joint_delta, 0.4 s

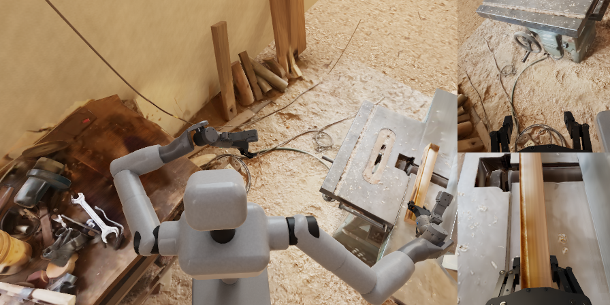R joints -56 48 64 -61 50 26 32, 151 -848 42, 64 -44 -63, -56 -83 0, 39. L joints -82 28 74 -106 -54 49 -25, 394 -135 228, 19 -75 -63, -95 1 -30, 72. Camera -184 -20 1183, 50 -1 -87, -5 -100 -2

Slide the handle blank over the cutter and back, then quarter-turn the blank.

R541545468551505499493461 L500500500500500500500501
